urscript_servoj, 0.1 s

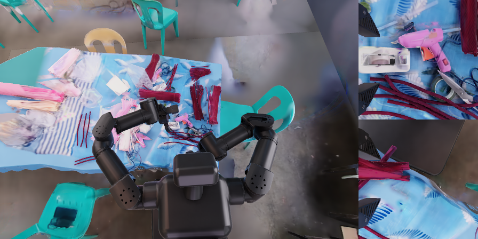R joints -80 -37 100 -150 -74 75 -13, 189 -26 65, 7 28 -96, 91 37 17, 69. L joints -90 38 -103 -100 45 55 -39, 456 92 55, 2 -21 -98, -100 -7 -1, 80. Camera -11 46 1232, 39 -2 -92, -7 -100 -1
servoj([-1.3913, -0.6421, 1.7397, -2.6155, -1.2942, 1.3121, -0.2355]) # right
rq_move(93) # right
servoj([-1.5739, 0.6638, -1.8002, -1.7370, 0.7868, 0.9645, -0.6842]) # left
rq_move(66) # left

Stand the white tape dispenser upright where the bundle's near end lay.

servoj([-1.3936, -0.6786, 1.7903, -2.6440, -1.2478, 1.2960, -0.2353]) # right
rq_move(94) # right
servoj([-1.5553, 0.6547, -1.8062, -1.7154, 0.7806, 0.9534, -0.6783]) # left
